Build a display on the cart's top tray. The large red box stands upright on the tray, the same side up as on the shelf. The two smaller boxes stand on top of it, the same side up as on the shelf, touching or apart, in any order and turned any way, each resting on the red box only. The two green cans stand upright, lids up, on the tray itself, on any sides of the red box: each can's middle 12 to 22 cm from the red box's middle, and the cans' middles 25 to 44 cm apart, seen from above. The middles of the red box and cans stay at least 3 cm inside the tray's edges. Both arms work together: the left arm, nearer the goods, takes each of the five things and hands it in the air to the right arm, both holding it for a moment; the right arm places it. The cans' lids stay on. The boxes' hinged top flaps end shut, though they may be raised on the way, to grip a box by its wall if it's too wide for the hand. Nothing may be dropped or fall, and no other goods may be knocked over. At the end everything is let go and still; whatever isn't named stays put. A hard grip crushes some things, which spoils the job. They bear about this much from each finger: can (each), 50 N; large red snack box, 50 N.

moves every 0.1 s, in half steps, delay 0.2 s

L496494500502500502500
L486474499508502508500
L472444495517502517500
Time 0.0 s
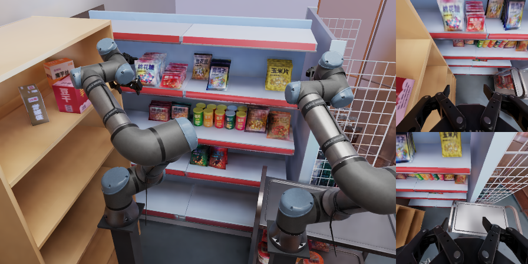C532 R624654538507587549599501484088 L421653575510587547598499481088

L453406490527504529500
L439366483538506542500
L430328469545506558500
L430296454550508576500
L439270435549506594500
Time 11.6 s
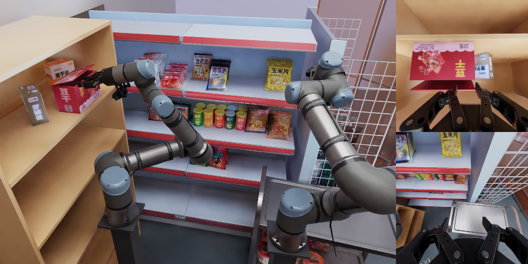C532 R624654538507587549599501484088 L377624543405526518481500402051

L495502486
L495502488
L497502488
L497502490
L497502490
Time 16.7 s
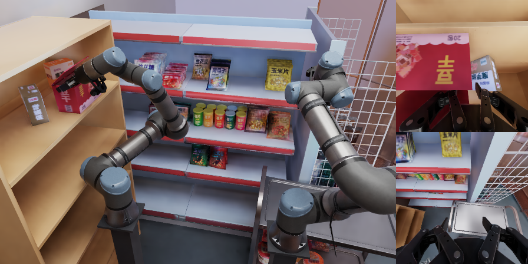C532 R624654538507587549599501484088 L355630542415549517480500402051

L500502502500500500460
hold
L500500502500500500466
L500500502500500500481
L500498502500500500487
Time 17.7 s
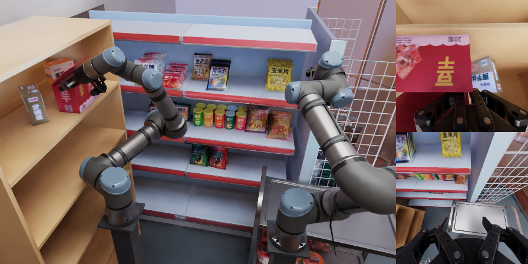C532 R624654538507587549599501484088 L355631542415550517481500402013

hold
L500488500504500500490
L500478498508500500490
L504476500510500497490
L510474499510500497490
L518482497508500498490
L524488495
L530494492
L534498490
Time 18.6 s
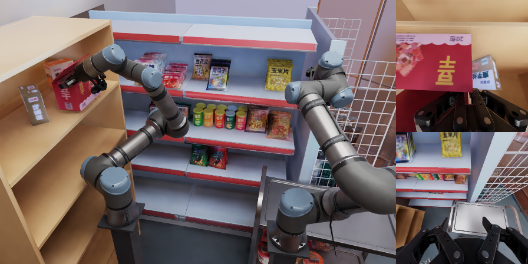C532 R624654538507587549599501484088 L357627542415550519481505402013

L535500488
L539500488
L539500488
L541500488
L543500488
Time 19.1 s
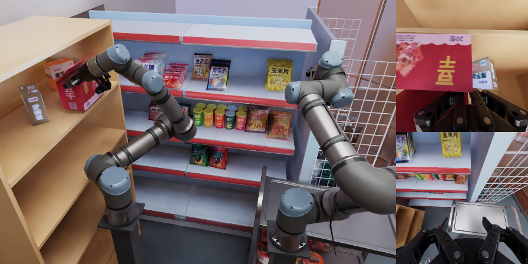C532 R624654538507587549599501484088 L362627541416550519481505402013

L543500488
L545500488
L545500488
L535500488
L535500488
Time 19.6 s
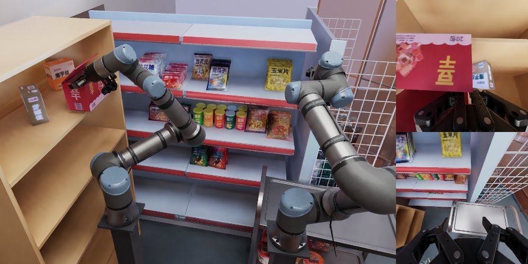C532 R624654538507587549599501484088 L369627540416550520481505402013

L537500488
L532500490
L534500490
L534500492
L534500492
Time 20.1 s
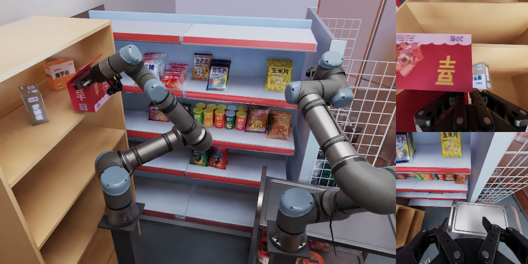C532 R624654538507587549599501484088 L374627538416550520481506402013

L528500493
L528500493
L526500493
L526500493
L524500495
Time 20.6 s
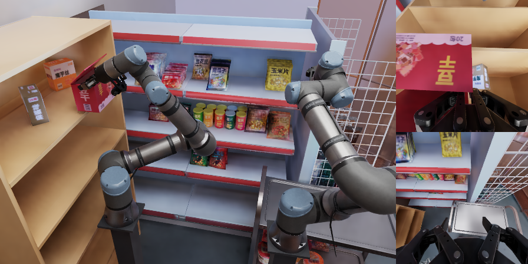C532 R624654538507587549599501484088 L379627537416550520481506402013

L522500495
L520500495
L518500495
L518498495
L516498495
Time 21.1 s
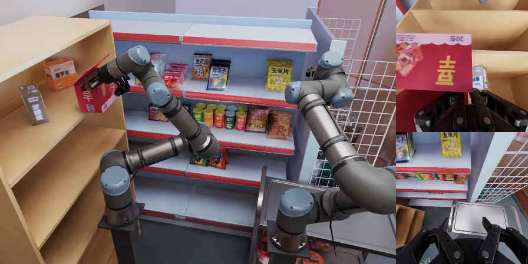C532 R624654538507587549599501484088 L382627536416550520481506402013

L516498497
L514498497
L512498497
L512500497
L510500497
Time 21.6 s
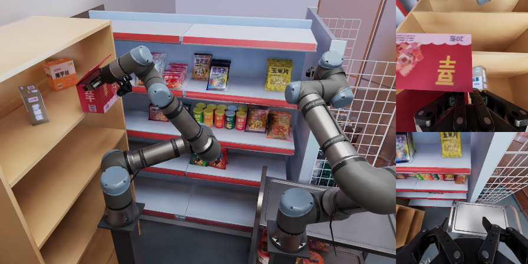C532 R624654538507587549599501484088 L384627536416550520481506402013

L510500497
L510500497
L510500497
L510500497
L510500497
